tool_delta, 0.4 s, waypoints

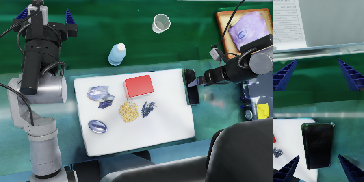R 471 809 181, -33 94 -5, 93 34 14, 96. L -91 674 354, 0 30 95, 100 -3 1, 103. Camera 850, 25 95 17, 97 -26 0

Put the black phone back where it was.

R501500505500500500495
